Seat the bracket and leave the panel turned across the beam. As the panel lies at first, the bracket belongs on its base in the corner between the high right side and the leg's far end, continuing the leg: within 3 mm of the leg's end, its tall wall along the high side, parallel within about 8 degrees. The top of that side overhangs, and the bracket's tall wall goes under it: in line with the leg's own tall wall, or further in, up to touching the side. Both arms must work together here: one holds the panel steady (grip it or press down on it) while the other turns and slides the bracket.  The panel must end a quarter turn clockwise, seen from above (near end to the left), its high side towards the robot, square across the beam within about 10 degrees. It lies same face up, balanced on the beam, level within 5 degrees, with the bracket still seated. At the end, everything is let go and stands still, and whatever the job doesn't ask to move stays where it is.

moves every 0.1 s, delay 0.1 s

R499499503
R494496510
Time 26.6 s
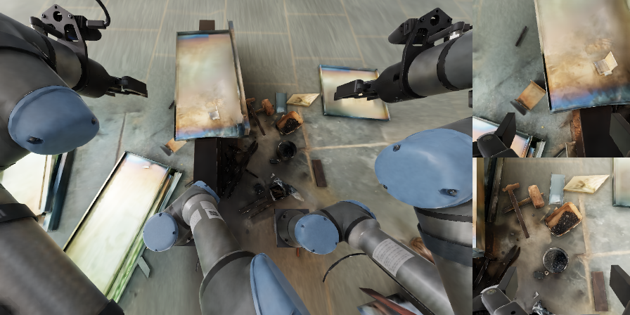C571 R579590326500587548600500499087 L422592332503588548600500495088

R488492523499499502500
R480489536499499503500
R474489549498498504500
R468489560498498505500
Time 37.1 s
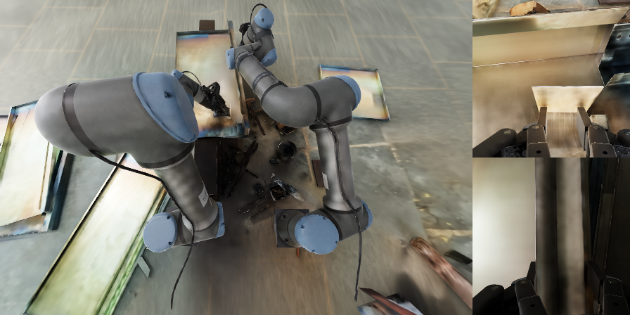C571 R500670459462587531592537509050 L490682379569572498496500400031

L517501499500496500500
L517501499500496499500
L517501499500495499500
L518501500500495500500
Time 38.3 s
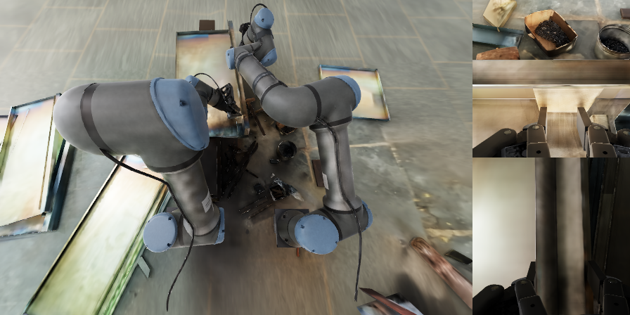C571 R500670459462587531592537509050 L505682379569572507510500400031

L497500513500506500500
L496500512500506500500
L499500509500511500500
L502500505499517500500
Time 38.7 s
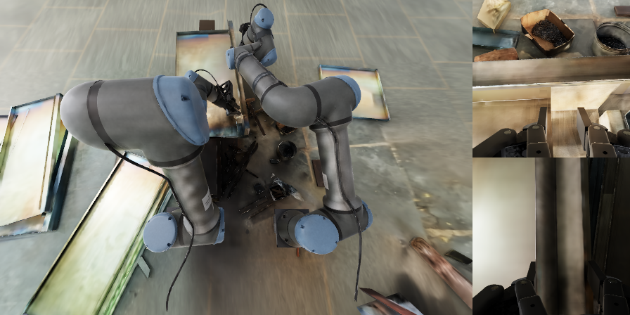C571 R500670459462587531592537509050 L504682383569572501502500400031

L505500500499521500500
L507500498499520500500
L505500493500512500500
L504500491500505500500
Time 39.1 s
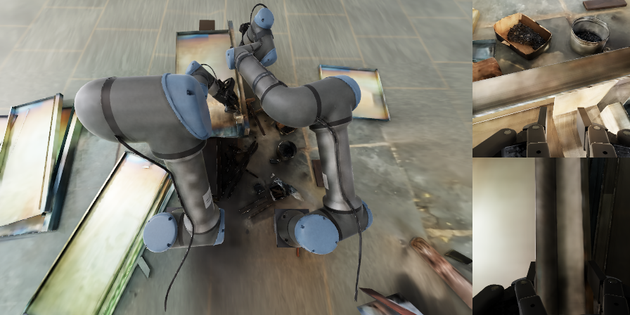C571 R500670459462587531592537509050 L506682383568572484479498402031

L502500488
L502497489
L501497488
L501497489
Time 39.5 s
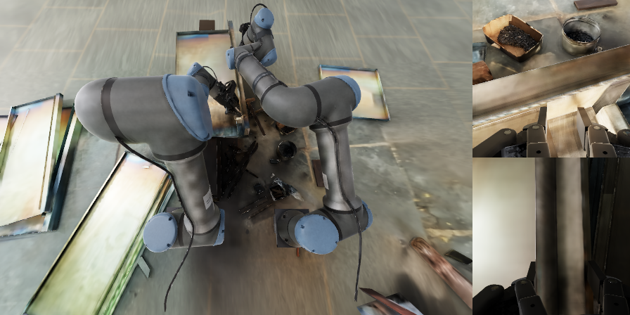C571 R500670459462587531592537509050 L506683379567572482477498403031

L501497490
L502497491
L502497492
L501497494
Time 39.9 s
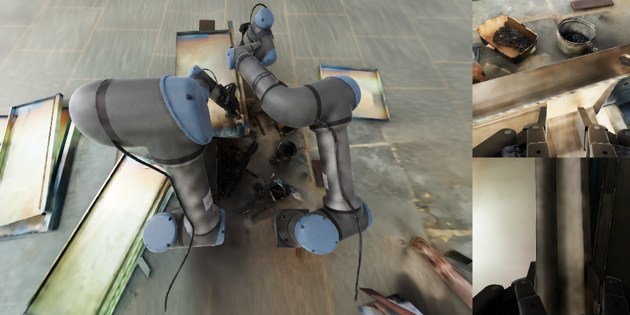C571 R500670459462587531592537509050 L507683375567572482477498403031

L501497497
L500497498
L500497499
L500497499
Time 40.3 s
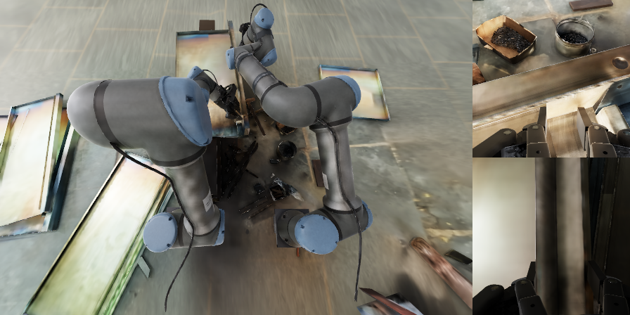C571 R500670459462587531592537509050 L507683374567572483477498403031

L500498501
L499498504
L494493505501499500500
L490490504501498500500
L488487500501494500500
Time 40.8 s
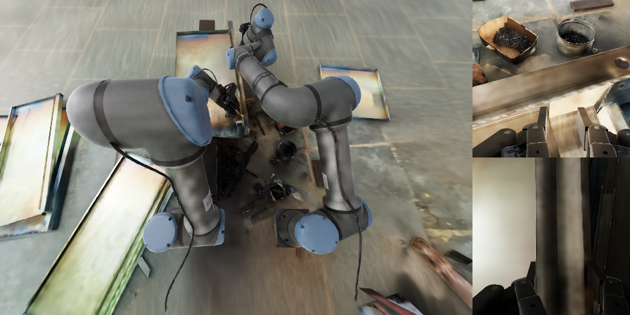C571 R500670459462587531592537509050 L506682375568572483478498403031

L490485498501491501500
L492485494501490502500
L494486492501491502500
L494487490501492503500
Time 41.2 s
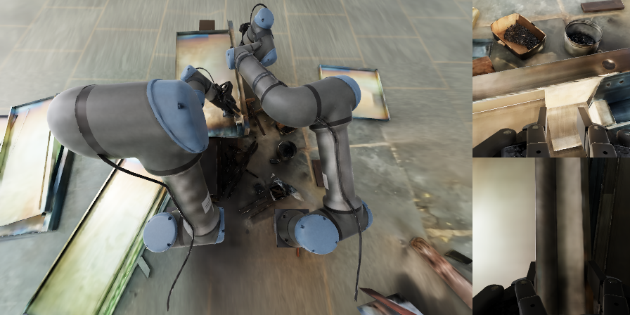C571 R500670459462587531592537509050 L503678374568573491487499401031

L494487491501491503500
L494488492501493503500
L495489494501494502500
L497493497500497501500
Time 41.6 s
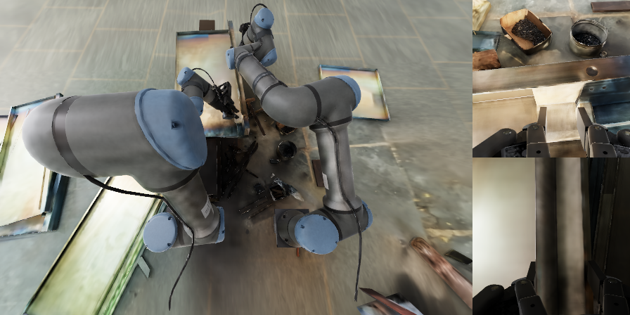C571 R500670459462587531592537509050 L501674371566575498497499400031

L499495499
L499498500
L499498501
L499498501
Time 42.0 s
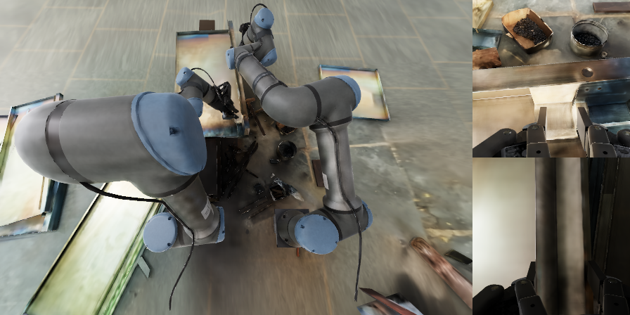C571 R500670459462587531592537509050 L500673370566575498499499400031

L500498501
L500498501
L500498501
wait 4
L500500494500499501495
L500500488500497502495
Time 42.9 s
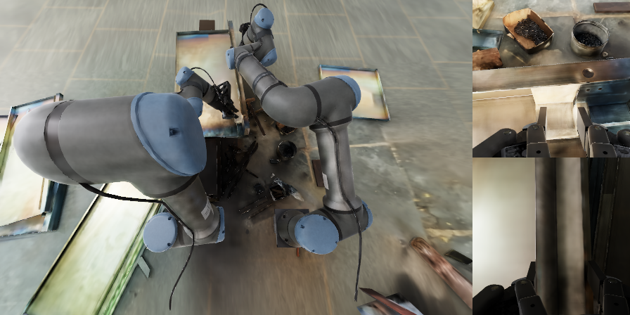C571 R500670459462587531592537509050 L500673370565576499499499400031

L501501483500497503495
L502501482500497503500
L502502482500498504495
L502502482500497505495
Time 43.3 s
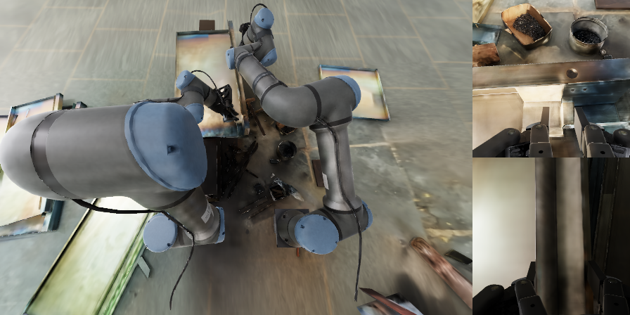C571 R500670459462587531592537509050 L500673365563578502503500400025

L503503483500497505500
L503502483499497505500
L503503483499497507500
L504504484499497509500
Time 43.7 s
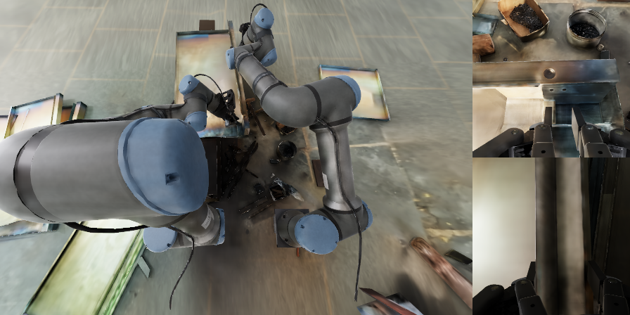C571 R500670459462587531592537509050 L501673359557582504507500400021

L506508487499498514500
L508511491499499517500
L508514496499500514500
L508516499499500509500
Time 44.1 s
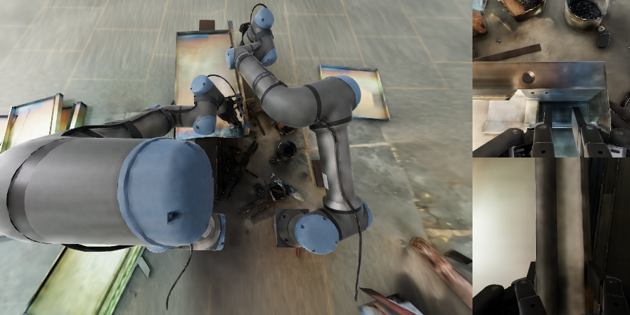C571 R500670459462587531592537509050 L503676355542591504510500400021

R500500500500500500514 L505515499499500504500
R500500500500500500505 L504510499
R502500500500499500505 L500506499
R504502500 L498505498
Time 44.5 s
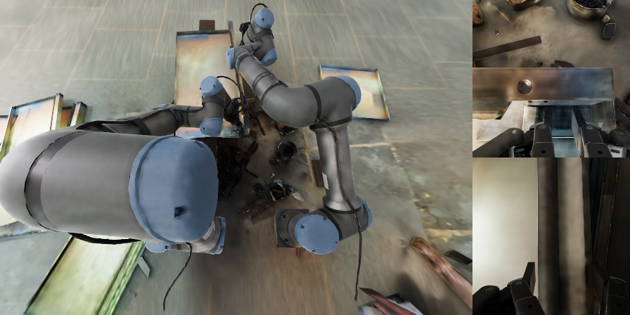C571 R500670459462587531592537509057 L504679355537593505510501400021

R504504499 L497504497
R502505498499501500500 L496503497499501501500
R500505497 L494502496499501502500
R500504496498502500500 L492501497499502503500
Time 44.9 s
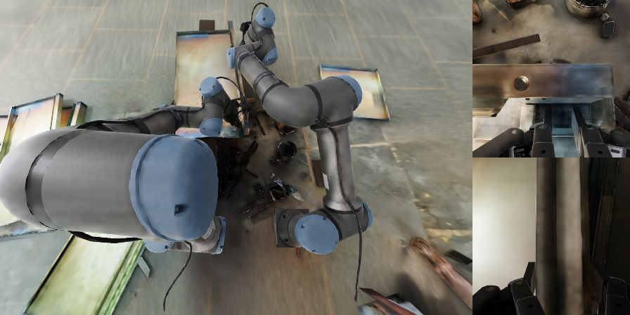C571 R500669459461587531592538509055 L503680355536593504509500400021

R500504496498502500500 L490501496499502503500
R500504495498503500500 L488501495499503504500
R500505494498503499500 L485501495499503505500
R501505493497503499500 L483501495499504505500
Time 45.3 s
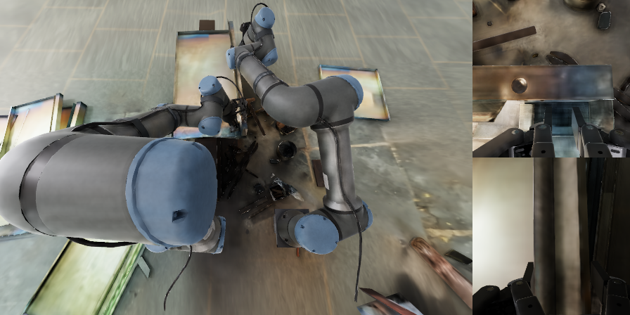C571 R500669458462587531592538506056 L500680354533594502506500400021

R501505493497503499500 L483501495500504505500
R501505495497503499500 L486500496500503504500
R501505495498503499500 L487500496500503505500
R500505494498503499500 L485501495499503505500
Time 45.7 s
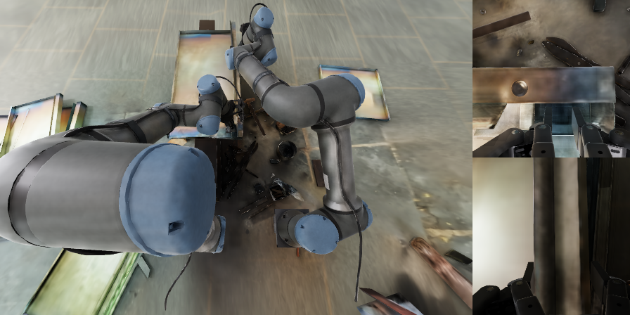C571 R499669457463588530593538502056 L495680352527596500502500400021

R501506493498504500500 L482500496500504506500
R500506493497504500500 L482500496500504506500
R500506494497504499500 L482501495500504506500
R501505495498502499500 L488501496499503504500
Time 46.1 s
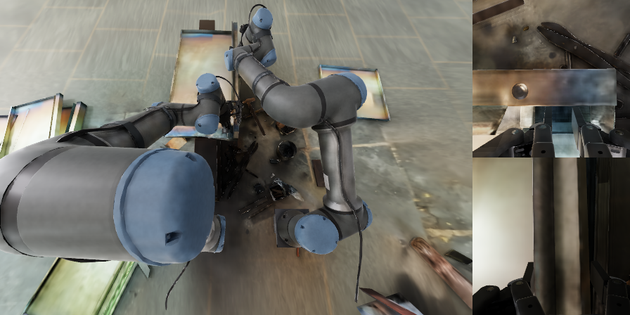C571 R499669455464588530592538498056 L490679351521598500497500400021

R501505495498502499500 L488501496499503503500
R501505494498503500500 L487501497500503502500
R500505494497504499500 L482501497500504503500
R500505493497504499500 L482501496500504503500
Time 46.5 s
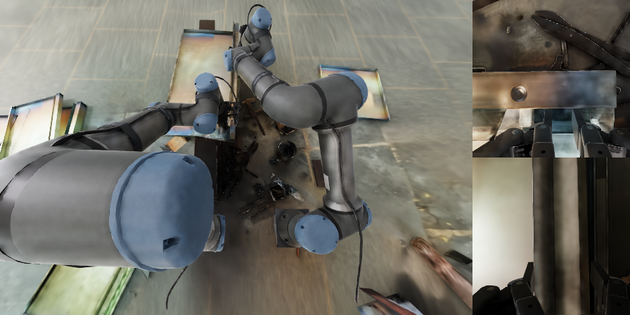C571 R498669453465589530592538494056 L485679350517599499493500400021

R500506494497503499500 L482501496500504503500
R501505495498502500500 L487500497500503502500
R501505495498502500500 L487501498500503501500
R500505494498503499500 L486501498499503500500
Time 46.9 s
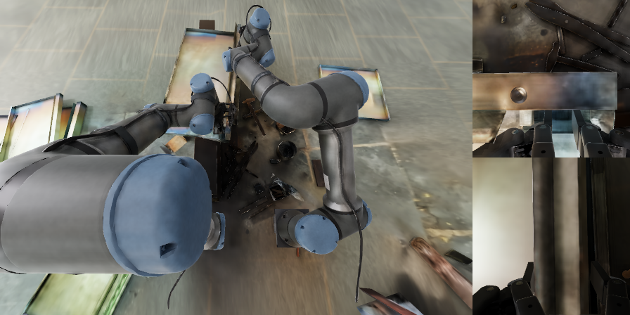C571 R498669452466589529592538490056 L480679349514599498489500401021

R500505493497504499500 L483500498500504500500
R499505493497504499500 L483500497500504500500
R500506493497503500500 L483501497500504500500
R501506495498502500500 L487501498
